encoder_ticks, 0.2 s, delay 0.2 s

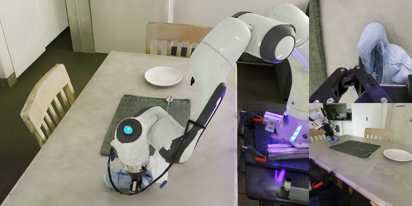R joints 37 50 3 -83 -21 119 48, 549 375 31, 3 -35 -94, -5 94 -35, 52. Camera 349 1113 892, 16 -80 -57, -98 -21 1
2472,2620,2082,1106,1805,3405,2590,52

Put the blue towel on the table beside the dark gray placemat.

2465,2622,2089,1107,1807,3404,2588,13
